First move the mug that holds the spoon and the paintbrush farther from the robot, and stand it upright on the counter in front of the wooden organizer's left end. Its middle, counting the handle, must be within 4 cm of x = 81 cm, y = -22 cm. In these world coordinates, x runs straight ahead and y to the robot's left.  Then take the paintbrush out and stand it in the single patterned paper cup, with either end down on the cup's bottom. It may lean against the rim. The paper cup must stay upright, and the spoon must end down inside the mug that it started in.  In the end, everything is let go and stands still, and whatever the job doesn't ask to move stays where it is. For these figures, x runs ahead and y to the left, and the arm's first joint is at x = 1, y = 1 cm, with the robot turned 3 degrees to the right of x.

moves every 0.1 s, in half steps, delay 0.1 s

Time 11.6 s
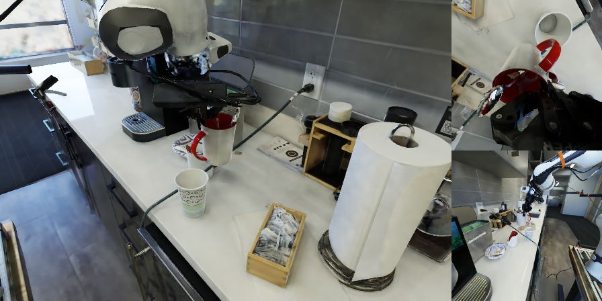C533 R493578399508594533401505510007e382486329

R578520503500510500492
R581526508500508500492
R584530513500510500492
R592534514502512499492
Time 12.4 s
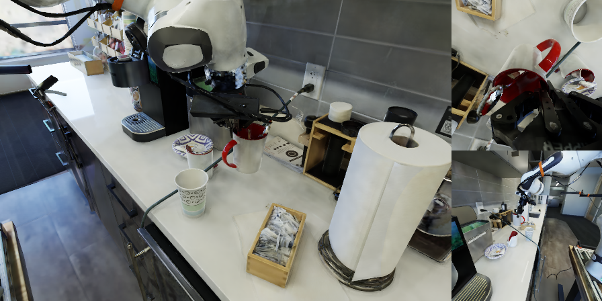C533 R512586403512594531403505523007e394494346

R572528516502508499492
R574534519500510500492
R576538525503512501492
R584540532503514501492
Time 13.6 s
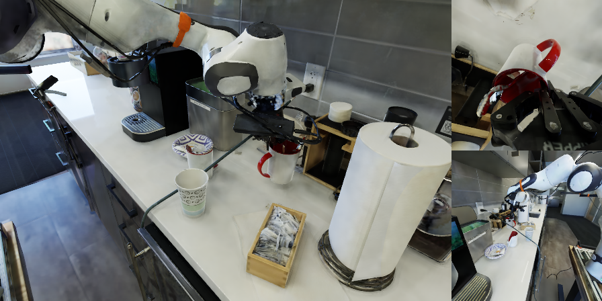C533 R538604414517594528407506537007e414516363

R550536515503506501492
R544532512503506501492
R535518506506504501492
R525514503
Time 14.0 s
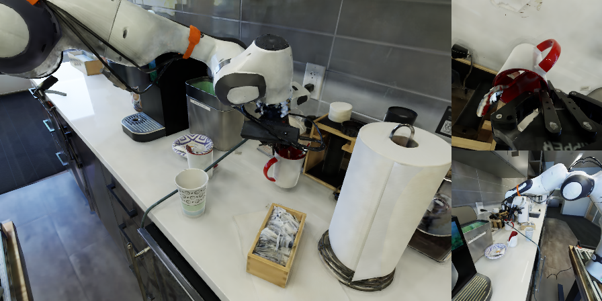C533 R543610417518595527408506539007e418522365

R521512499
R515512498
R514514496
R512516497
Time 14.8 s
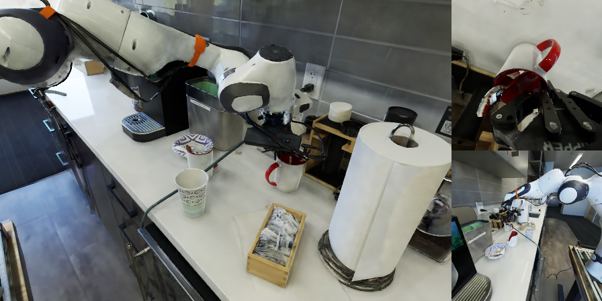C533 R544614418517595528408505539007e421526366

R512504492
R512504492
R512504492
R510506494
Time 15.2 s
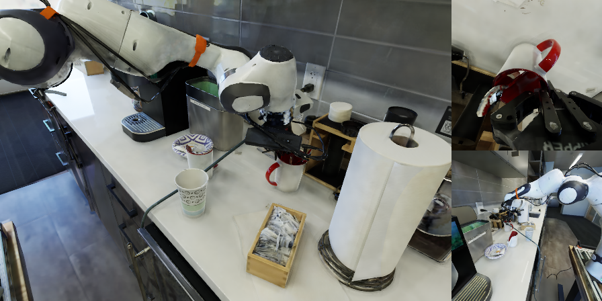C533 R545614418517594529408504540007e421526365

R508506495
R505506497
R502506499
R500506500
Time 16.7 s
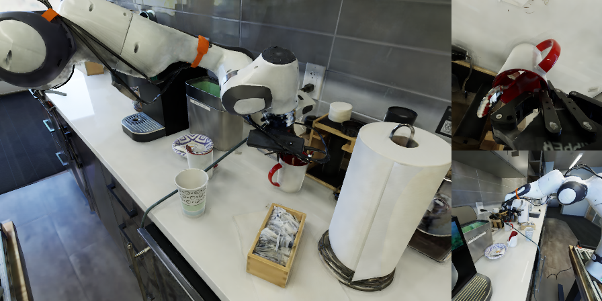C533 R546615417517594529408504539018e422527365

R499496498500500500512
R497464492
R495436484
R508404464503498501500
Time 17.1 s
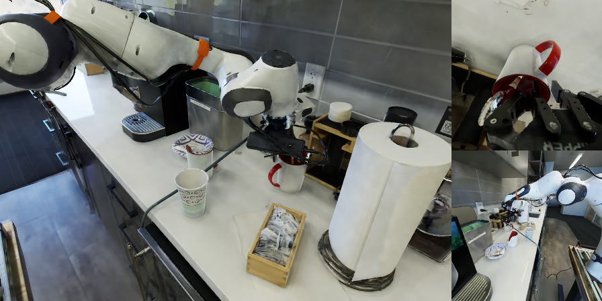C533 R546615417518594529408505540029e422526364

R521380444507496503500
R523394421508492505500
R523418409509490506500
R511452429507492507500
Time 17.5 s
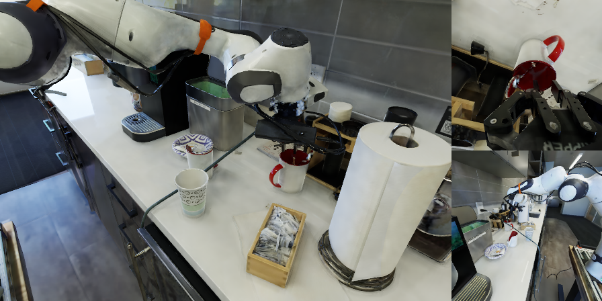C533 R552600408519592533408505539030e423523360

R493490452505492508500
R481514474505492508500
R473524484504492507500
R473522487504494507500
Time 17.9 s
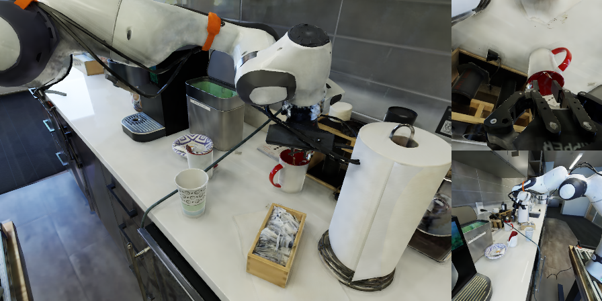C533 R553601401517592536407503536030e425522355

R479520492503496505500
R485516498
R488512503
R493512504
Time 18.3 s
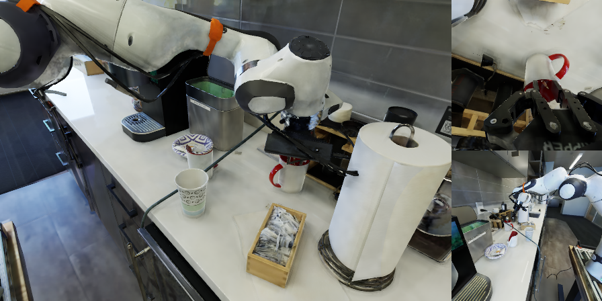C533 R551604400514592537406501535030e425522355

R496514505
R498516504
R499516503
R498510501
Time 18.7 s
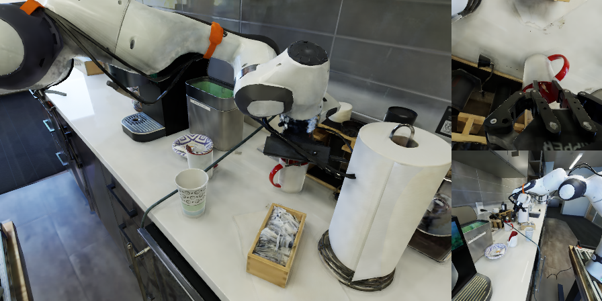C533 R551607401514592537406501535030e426523355

hold
hold
R499496498
R499496498
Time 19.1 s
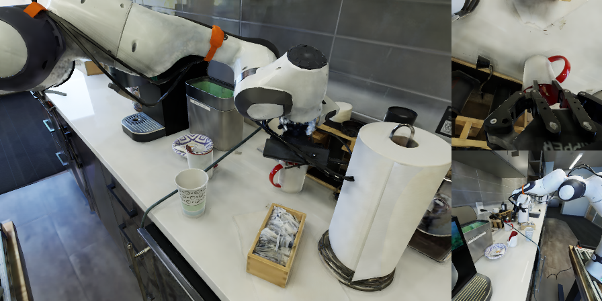C533 R551608401514592537406501535030e426523355

R499496498
R497496499
R498496501
R498496501
R498496501
R497494499
R497496499
R497496499
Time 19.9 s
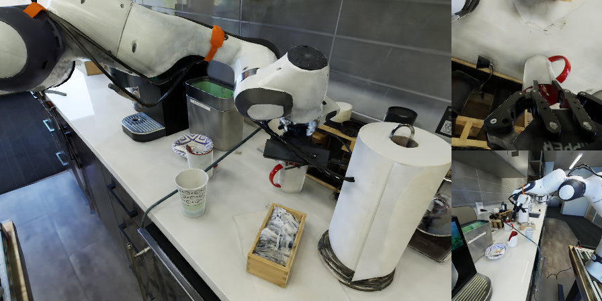C533 R551607401514592537406500535030e426523355

hold
hold
hold
hold
R497502499501500502470
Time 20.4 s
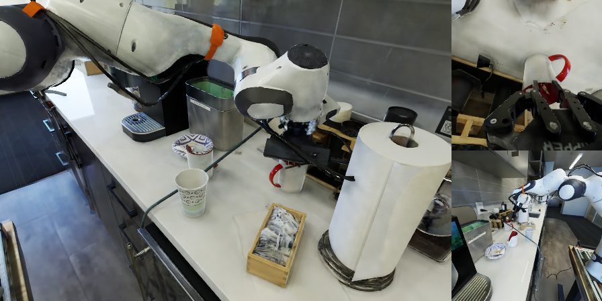C533 R551607401514592537406501535030e426523355

R497502499500500500470
R497500499500500500473
R497500499500500500484
R500498500500500500494
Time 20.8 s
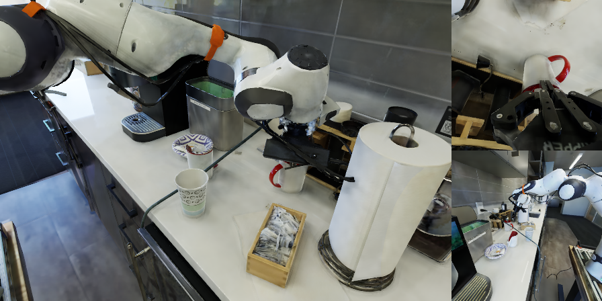C533 R551607401514592538406500535005e426523355

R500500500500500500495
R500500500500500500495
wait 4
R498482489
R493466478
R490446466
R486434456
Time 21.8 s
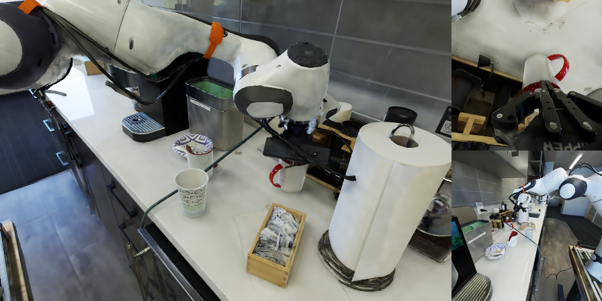C533 R551604400515591539406501535005e425521354

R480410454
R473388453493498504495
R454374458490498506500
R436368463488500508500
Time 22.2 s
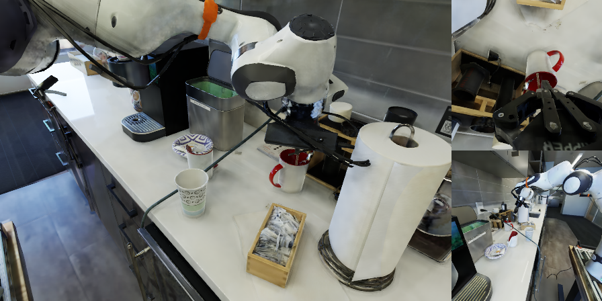C533 R550588395516591538406502533000e420514350

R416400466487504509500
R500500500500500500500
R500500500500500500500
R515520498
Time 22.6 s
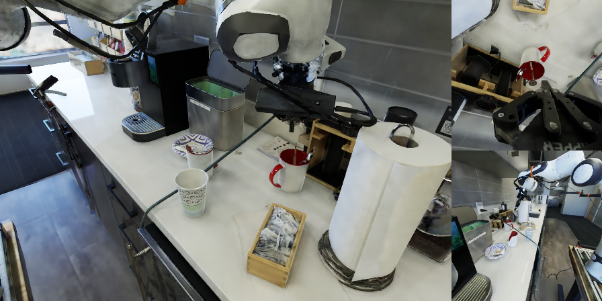C533 R544577393515591538405502532000e415507348

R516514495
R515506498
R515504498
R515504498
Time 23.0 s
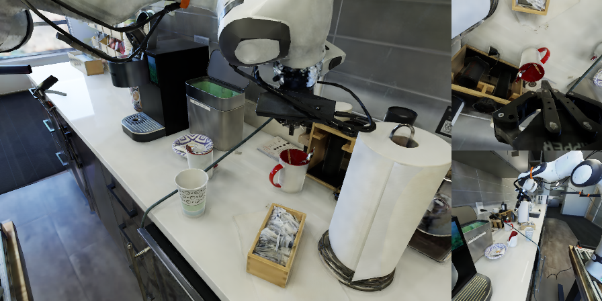C533 R544578393515591537405502532000e416508348

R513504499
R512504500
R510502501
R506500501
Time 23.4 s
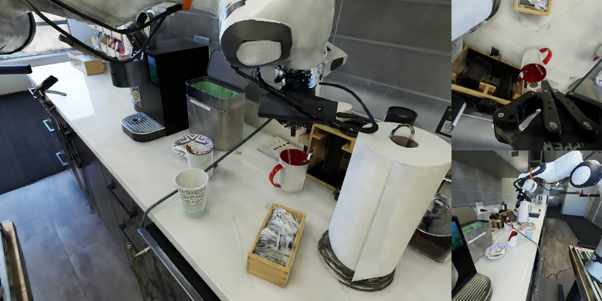C533 R546578392515592537405503532000e416508348

hold
hold
hold
hold
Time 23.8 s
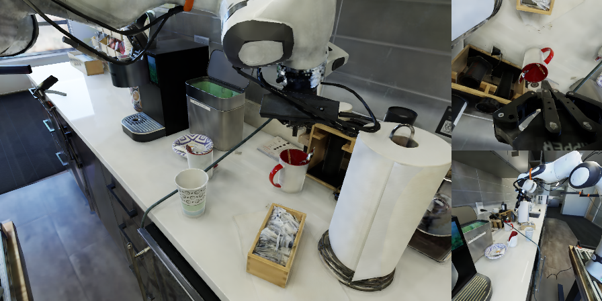C533 R546578393516592537405504532000e417509348

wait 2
R493518507499502498530
R491536515498504494530
R493562526499506487527
R491580534498508482517
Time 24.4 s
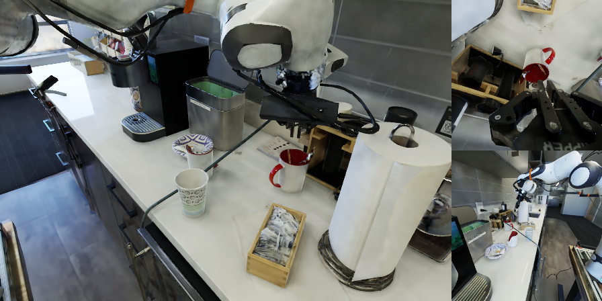C533 R548583394521591536406508534026e416509350

R494588535500508481507
R498584530500508481500
R497558518500504486500
R500548512501502490500
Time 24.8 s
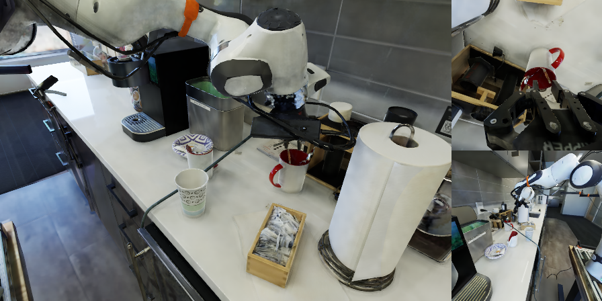C533 R549594399529590534409515538030e416510353

R504540509501500494500
R506536510
R508536512
R506526510
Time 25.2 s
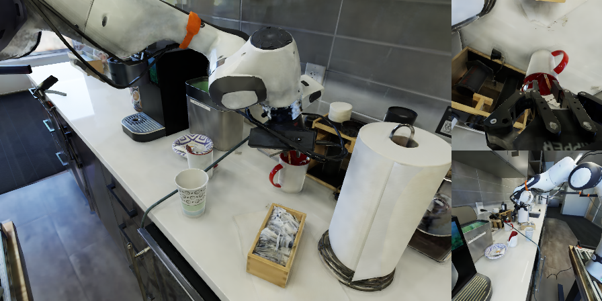C533 R549600400530589533410516540030e417512355

R509520511501496494500
R511516510501496494500
R512514511502496496500
R512516511
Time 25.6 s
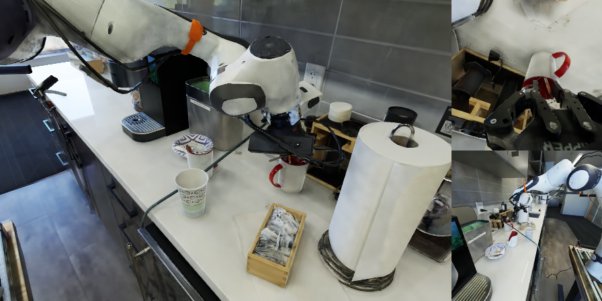C533 R550603401530589533410516539030e418514356

R512518511
R512518511
R510512508
R509506506
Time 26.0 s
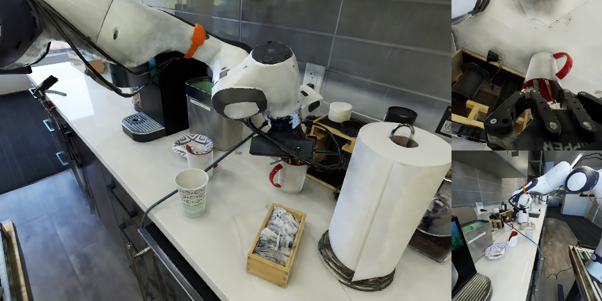C533 R550605402530589533410516539030e419515356

R506502506
R506500506
R503500505
R503500505
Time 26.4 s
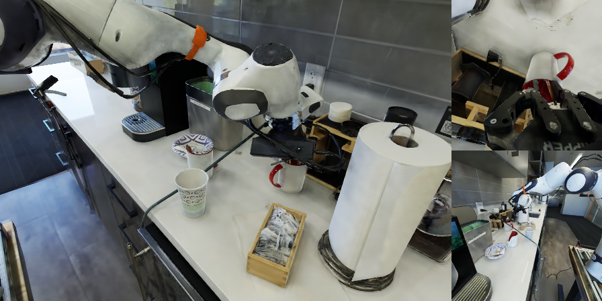C533 R551605403531589534409516539030e419515356

R502500503
hold
hold
hold
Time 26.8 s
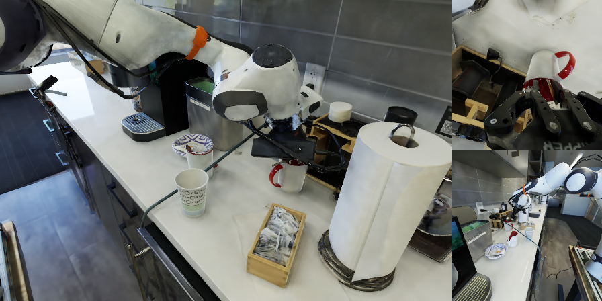C533 R551605403531589534409517538030e419516356

hold
R494500502
R489500505
R488500503
R487500501
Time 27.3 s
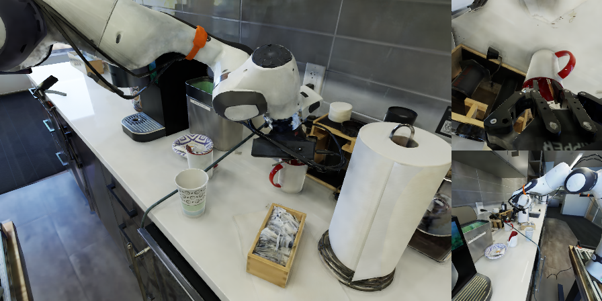C533 R551605404531588535409517538030e419516356

R484500501
R486500500
R485500498
R485498498
R486498497
R485498498
R485498498
R486496497
R487494499
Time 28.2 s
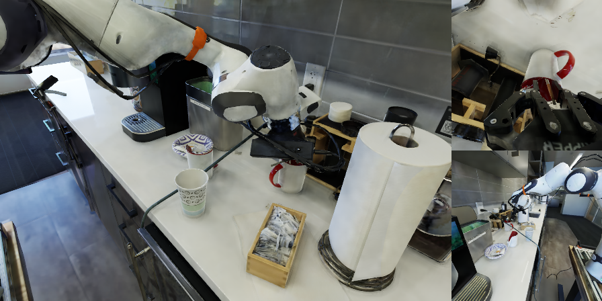C533 R550606404531588534409517538030e419515356

R491494496
R495494496
R497498495
hold
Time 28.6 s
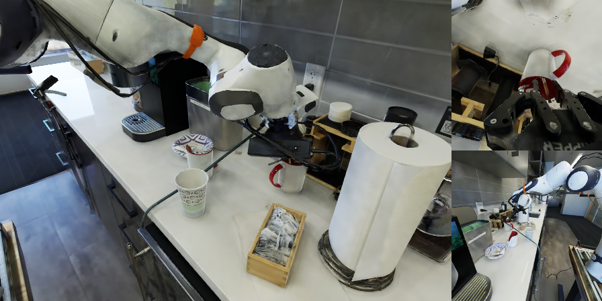C533 R549605404531588535409517538030e418514356

hold
hold
hold
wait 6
R503500501499500498470
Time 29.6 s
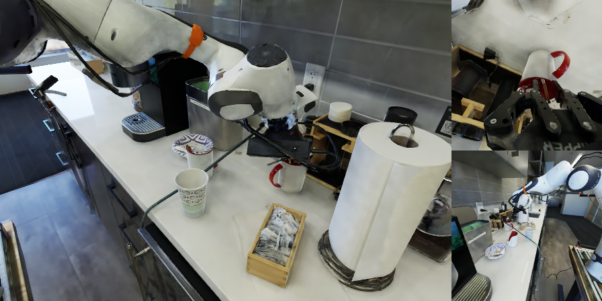C533 R549605404531589535409517538030e418514356

R503500501499500498470
R503500501499500498473
R502502499498500501484
R502502499498500501494
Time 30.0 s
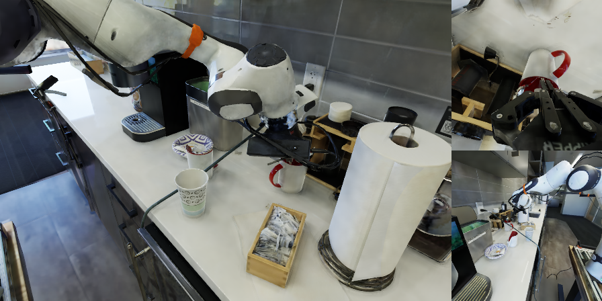C533 R549605404532588534409518538005e418514356

R502502499498500501495
R502502499500500500495
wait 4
R497482495
R492462491
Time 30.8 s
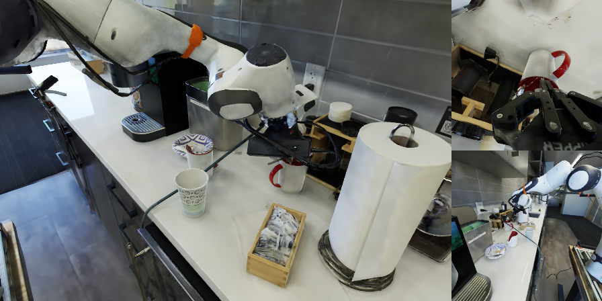C533 R549605404532589534409518538005e417513356

R485440488
R477420486
R465390487
R454370487503500508495
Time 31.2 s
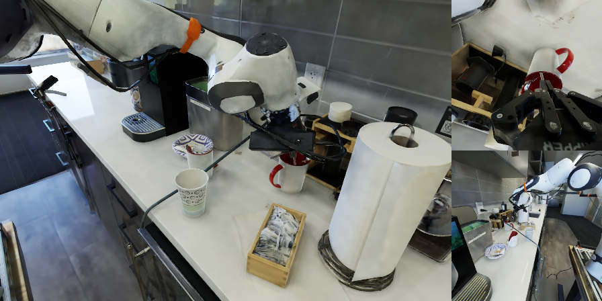C533 R551596401534588533410521538005e415510354

R432360482504498509495
R415358478506498510495
R396394474506498510495
R381430470506498510495
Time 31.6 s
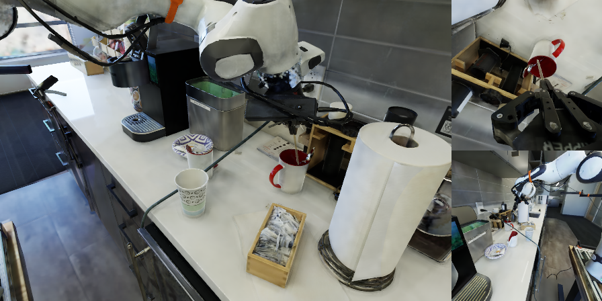C533 R544574398533588534410519538005e407501348

R372462468506498510495
R392484476505498508495
R392492476505498508495
R391494475506498506495
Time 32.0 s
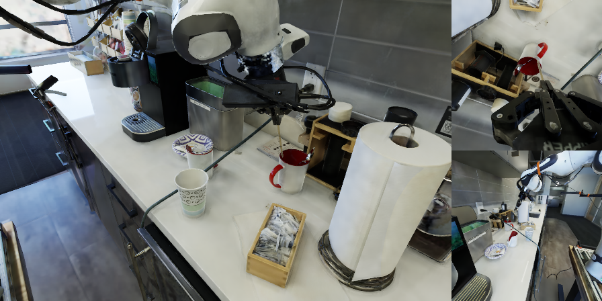C533 R532571394530589535409516538005e398494342

R385496469505498504495
R402494477507498503495
R398494475507498503495
R396494474507498503495
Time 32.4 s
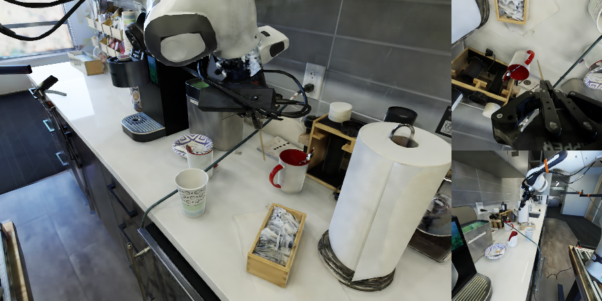C533 R520572389527589536408513537005e389489334

R386498471506498501495
R403496479
R399494479507500500495
R396494479507500500495
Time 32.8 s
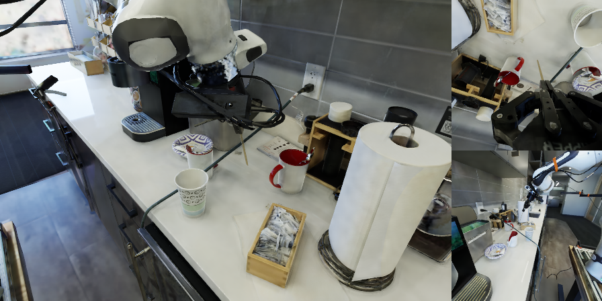C533 R508573384526589537408511536005e381486326

R389496476507498500495
R405496482506498501495
R403494479507500500495
R404494476
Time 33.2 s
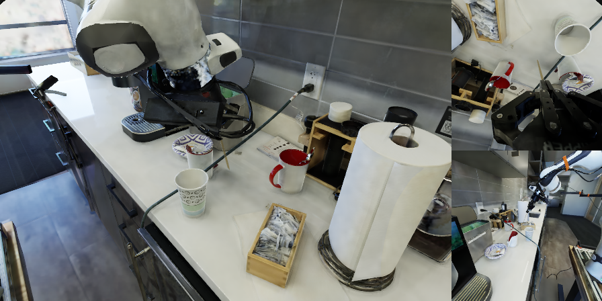C533 R498573382524589539407510536005e373485319

R406496475
R411496476504500500495
R432494482
R441494486
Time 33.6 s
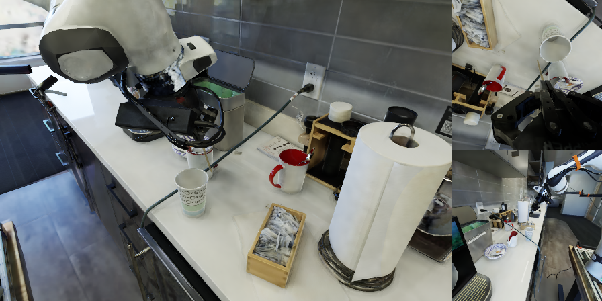C533 R487574378523589540407508536005e365485311

R449494487
R453496490
R459494491
R461494492
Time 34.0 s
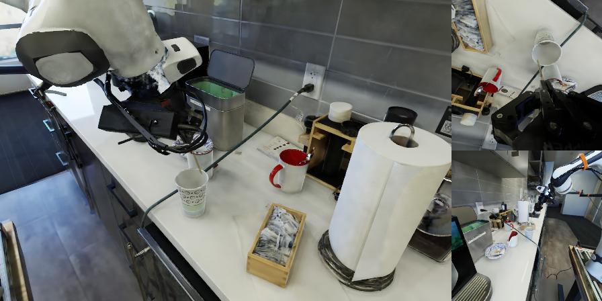C533 R482574377523589540407508536005e360485308

R466494491
R466494491
R467496490
R471496492
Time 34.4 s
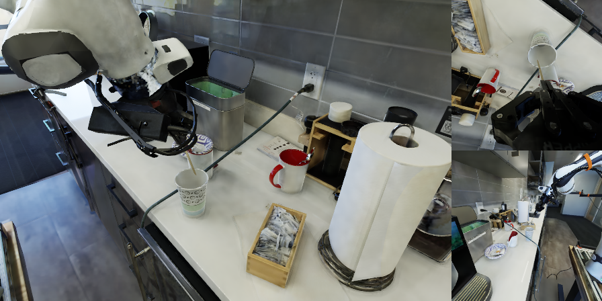C533 R479574376523589541407508536005e357486306

R478494495
R482494497
R486494497
R487496499
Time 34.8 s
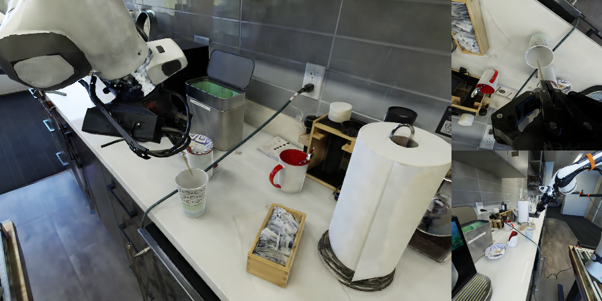C533 R477574375523588541407508536005e356486305

R489496498
R489496498
R492494498
R494496499
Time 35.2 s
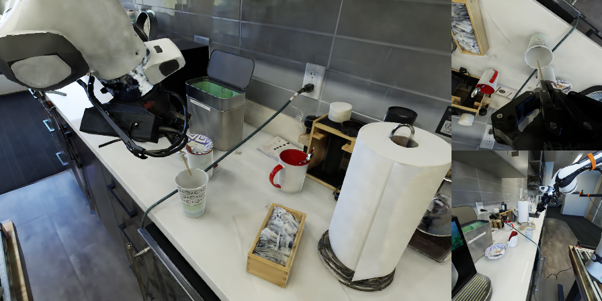C533 R477574375524588541407508536005e355486304

R497498499
R499500498
hold
hold
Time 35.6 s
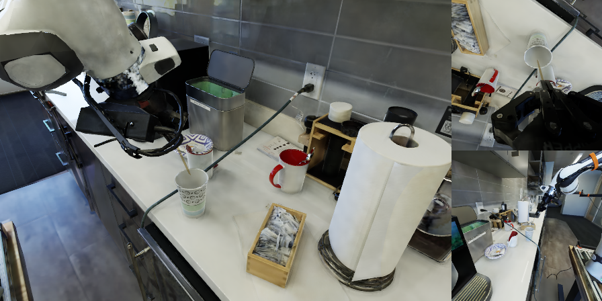C533 R476573375524588541407509536005e354487304

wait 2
R503522505
R505544508
R506572513
R507592519
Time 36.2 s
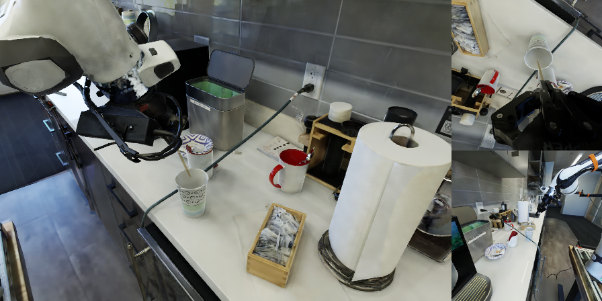C533 R476577375525588540408510537005e355486305

R510598522
R512594519
R514584515
R515572512
